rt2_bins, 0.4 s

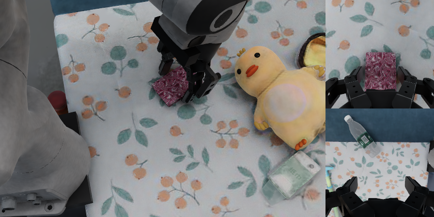R 328 -260 316, 1 0 -100, -100 2 -1, 85. L 258 349 16, -35 -15 -92, -39 92 -1, 65. Camera 153 -8 769, 8 38 -92, 97 -23 -1

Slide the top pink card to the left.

0 128 128 128 128 128 128 0 128 130 133 128 128 128 60
